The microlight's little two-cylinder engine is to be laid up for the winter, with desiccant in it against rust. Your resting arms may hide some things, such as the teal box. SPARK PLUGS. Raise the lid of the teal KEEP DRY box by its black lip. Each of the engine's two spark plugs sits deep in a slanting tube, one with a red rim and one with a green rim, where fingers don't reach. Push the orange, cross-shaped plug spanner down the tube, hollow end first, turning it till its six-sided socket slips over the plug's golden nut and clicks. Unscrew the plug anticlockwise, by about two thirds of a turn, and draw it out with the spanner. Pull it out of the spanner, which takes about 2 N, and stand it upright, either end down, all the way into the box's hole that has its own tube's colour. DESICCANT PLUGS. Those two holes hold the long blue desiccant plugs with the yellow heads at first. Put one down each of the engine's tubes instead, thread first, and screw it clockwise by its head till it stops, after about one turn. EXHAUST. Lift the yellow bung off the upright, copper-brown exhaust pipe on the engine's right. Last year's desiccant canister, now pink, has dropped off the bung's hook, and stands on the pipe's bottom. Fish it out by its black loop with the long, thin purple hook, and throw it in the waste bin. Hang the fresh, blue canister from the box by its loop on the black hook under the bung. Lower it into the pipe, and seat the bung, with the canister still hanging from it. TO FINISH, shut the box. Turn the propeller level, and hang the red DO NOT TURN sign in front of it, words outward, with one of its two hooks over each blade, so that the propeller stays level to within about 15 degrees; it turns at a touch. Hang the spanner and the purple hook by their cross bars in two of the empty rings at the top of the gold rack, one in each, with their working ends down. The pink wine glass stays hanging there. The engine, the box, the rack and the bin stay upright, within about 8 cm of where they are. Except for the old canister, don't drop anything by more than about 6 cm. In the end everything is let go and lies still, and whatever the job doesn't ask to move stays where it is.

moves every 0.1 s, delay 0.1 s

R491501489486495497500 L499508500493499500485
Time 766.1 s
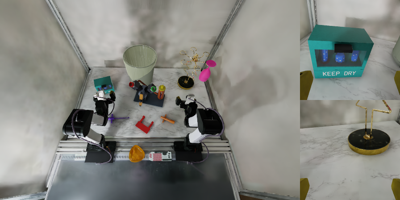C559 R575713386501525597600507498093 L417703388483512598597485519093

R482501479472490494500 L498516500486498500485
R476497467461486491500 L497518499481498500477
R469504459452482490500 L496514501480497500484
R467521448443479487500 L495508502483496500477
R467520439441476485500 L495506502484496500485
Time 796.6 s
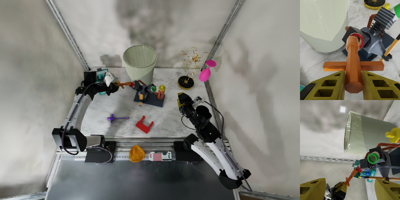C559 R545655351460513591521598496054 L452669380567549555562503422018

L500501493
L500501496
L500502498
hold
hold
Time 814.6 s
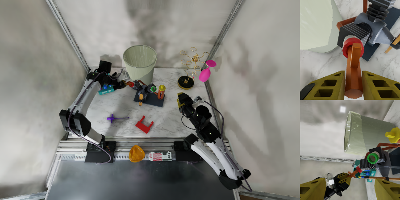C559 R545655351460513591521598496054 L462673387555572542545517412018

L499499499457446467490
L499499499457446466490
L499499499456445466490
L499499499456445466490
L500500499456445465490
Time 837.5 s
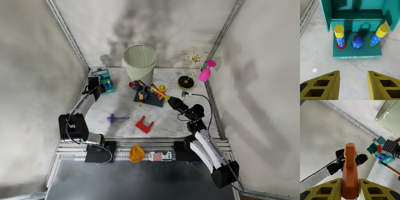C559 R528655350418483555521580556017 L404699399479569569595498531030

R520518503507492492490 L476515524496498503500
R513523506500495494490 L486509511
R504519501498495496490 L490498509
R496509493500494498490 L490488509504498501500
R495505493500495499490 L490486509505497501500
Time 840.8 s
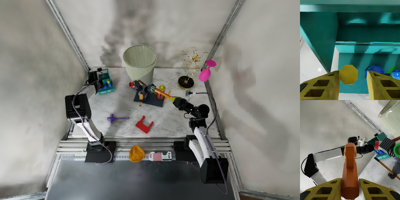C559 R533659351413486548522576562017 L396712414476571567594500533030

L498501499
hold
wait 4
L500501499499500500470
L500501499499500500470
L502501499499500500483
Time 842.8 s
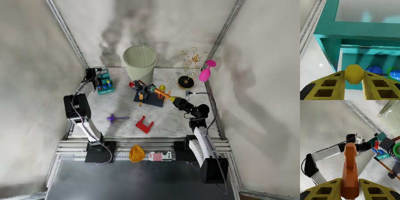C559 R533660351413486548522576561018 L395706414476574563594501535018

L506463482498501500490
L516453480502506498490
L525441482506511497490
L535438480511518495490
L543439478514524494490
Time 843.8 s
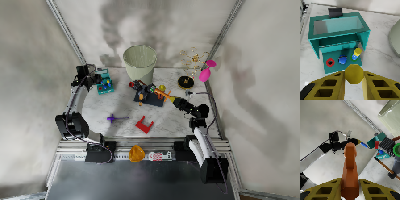C559 R533660351413486548522576561018 L410678402505564576599487505018

L541474475517531496490
L541471475520531497490
L541472474520531497490
L541473473521531497490
L541473473521531498490
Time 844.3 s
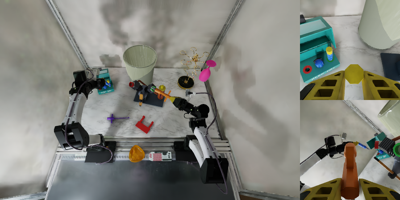C559 R533660351413486548522576561018 L422673393533552579594482473018

L540474472522530498490
L540474471523530499490
L539475470523529499490
L538475470523529499490
L536473472525527500490
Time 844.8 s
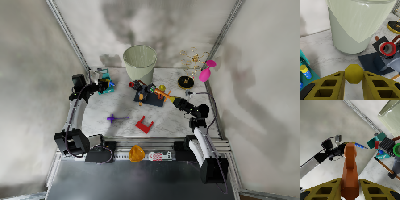C559 R533660351413486548522576561018 L435666385560533573580487441018

L534472473526526501490
L533481478523521501490
L533489483520518501490
L535507486512515501490
L534519488505514500490
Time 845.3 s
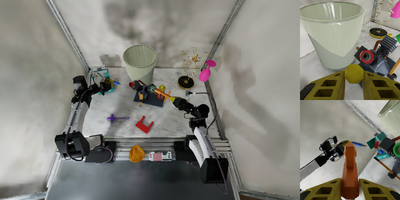C559 R533660351413486548522576561018 L444662382573520565567500425018

L524516490503510500490
L515510492502507500490
L509504492503505500490
L508502492503505500490
L508503491502505500490
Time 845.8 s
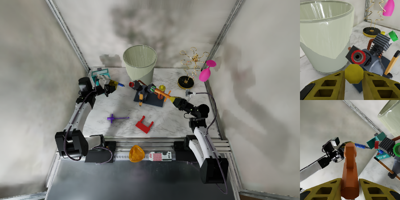C559 R533660351413486548522576561018 L449665381576519562563500422018

L508503491502505500490
L507503491502505500490
L505500493502504500490
L503497495503503500490
L502496497
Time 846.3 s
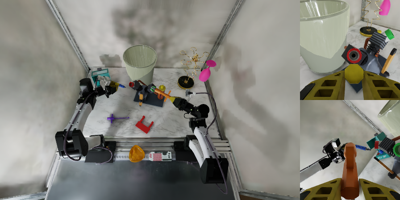C559 R533660351413486548522576561018 L450667380578519559560500420018

L501497498
L500498499
hold
hold
hold
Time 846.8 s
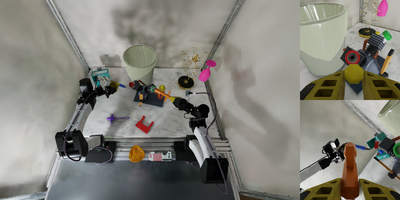C559 R533660351413486548522576561018 L451666379580517558559502419018

hold
L504495503500499499490
L508491506
L511487509501499497490
L510485514501497497490
L506488516500495497490
L504492518499495498490
L502495518499495498490
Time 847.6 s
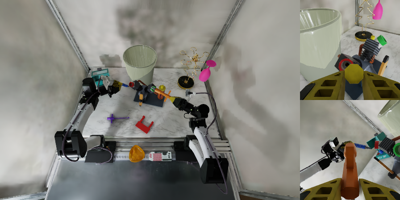C559 R533660351413486548522576561018 L457664379582515556556503417018

L499495517499495498490
L497493514500495499490
L496493512500495499490
L497494511499496499490
L497494511499496499490
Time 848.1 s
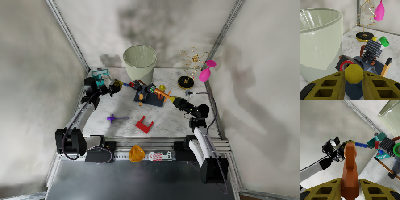C559 R533660351413486548522576561018 L457664381581515557557503418018

L497494511499496499490
L497494509499497499490
L498496506
L499498503
hold
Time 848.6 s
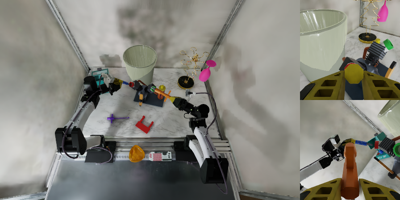C559 R533660351413486548522576561018 L456663383579514559559501420018

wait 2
L502501502
L503504505499501500490
L504506506
L504506507498502500490
L503503504
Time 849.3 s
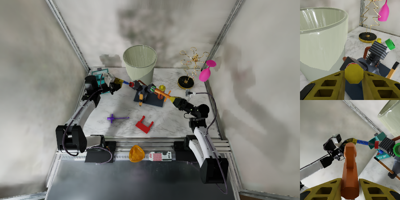C559 R533660351413486548522576561018 L457665385580516559559500419018

L503502503499501500490
L504504501498502500490
L504504501
L503507502
L503508502497501500490
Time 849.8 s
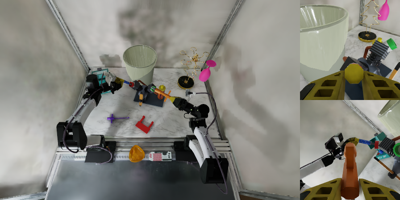C559 R533660351413486548522576561018 L458666387580517558559498419018

L503507501
L502505500
L501502499
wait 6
L503503500500500501490
L505505500501499501490
L504505500
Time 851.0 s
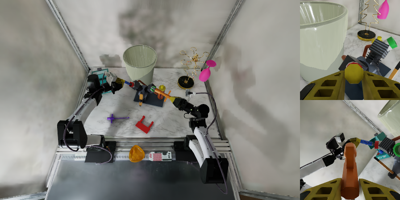C559 R533660351413486548522576561018 L460667387581518556558497418018

L503507501502498502490
L503510501502498502490
L503511500502498502490
L502514500503498500490
L501517500504498499490
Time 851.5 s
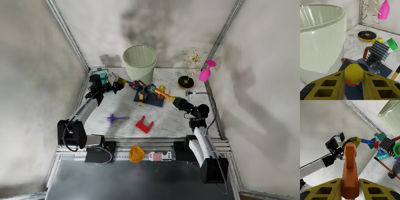C559 R533660351413486548522576561018 L462667387580517558559500419018

L500515500503498499490
L500513501504499496490
L500512501505499494490
L500512501504499495490
L500500500500500500490
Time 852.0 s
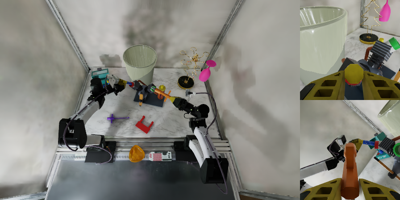C559 R533660351413486548522576561018 L462670387580511559559502420018

L500500500500500500490
L500500499
L499500498
hold
L497498497500499502490
L495496496498499504490
L493494495497499506490
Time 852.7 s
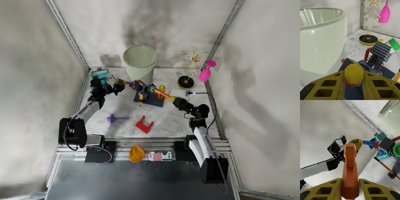C559 R533660351413486548522576561018 L462670387580511559559500420018

L491491493497499507490
L492494493498499506490
L493499494499499505490
L493504496499498503490
L493503497499498503490
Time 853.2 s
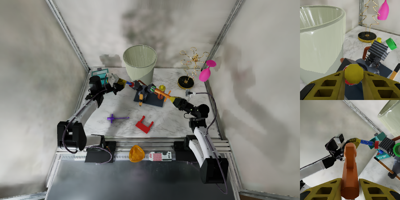C559 R533660351413486548522576561018 L461667386580516558559500419018

L493501498500498502490
L493500497
L494498498
L496499498
hold
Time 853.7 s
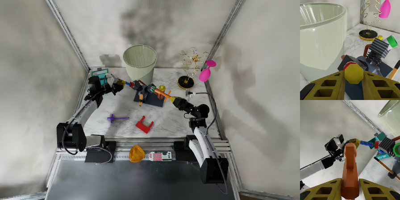C559 R533660351413486548522576561018 L460667385579517559560501420018

L500502500
L500502500
L500502500
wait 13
L502504501
L503506503
L503505503
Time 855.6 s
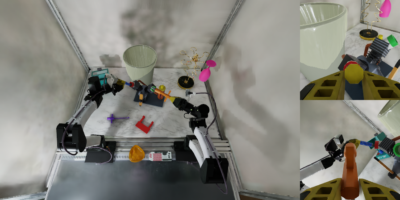C559 R533660351413486548522576561018 L460668385578518559560501420018

L505504505
L506506506
L506506506
L506508505502501498490
L507509505503501496490
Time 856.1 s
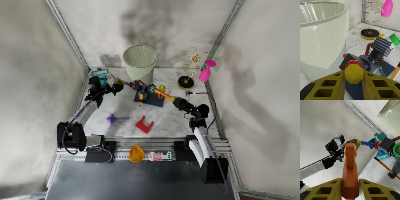C559 R533660351413486548522576561018 L460669386578517560561502421018

L507511504504501494490
L506511504505501492490
L505510504505501492490
L506512505504501492490
L505508504502501494490
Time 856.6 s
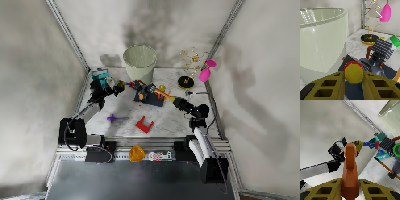C559 R533660351413486548522576561018 L461673387580507560560504420018

L505507505501501495490
L506508505500500496490
L506507504
L506508504
L506508505500500498490
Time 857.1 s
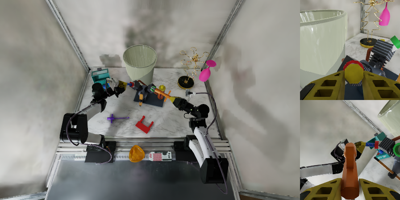C559 R533660351413486548522576561018 L462674387580503560560503420018

L506508505
L507509505
L506510505500500498490
L506509504
L505507503
